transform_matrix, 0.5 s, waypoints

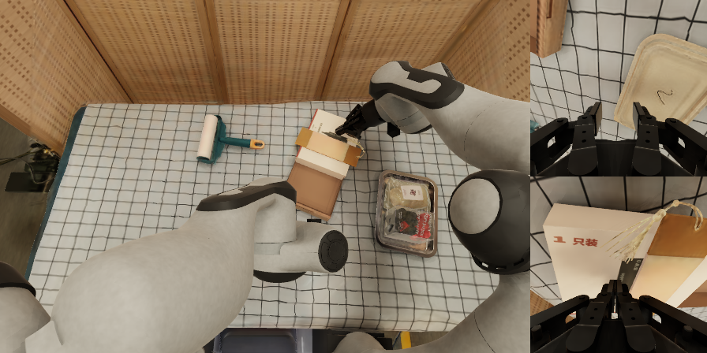R 654 -211 65, 0 56 -83, -98 18 12, 1. L 305 9 80, 23 34 -91, -96 -6 -27, 36. Camera 164 18 871, 36 1 -93, 5 -100 1
right matrix: -0.218 -0.976 0.001 0.654 -0.811 0.182 0.556 -0.211 -0.543 0.120 -0.831 0.065; gripper: 0.001
left matrix: 0.141 -0.963 0.231 0.305 -0.940 -0.057 0.336 0.009 -0.310 -0.265 -0.913 0.080; gripper: 0.036

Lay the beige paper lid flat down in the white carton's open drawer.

right matrix: -0.215 -0.977 -0.008 0.653 -0.813 0.175 0.555 -0.211 -0.541 0.126 -0.832 0.069; gripper: 0.000
left matrix: 0.185 -0.947 0.264 0.304 -0.924 -0.076 0.375 0.026 -0.335 -0.313 -0.889 0.083; gripper: 0.035
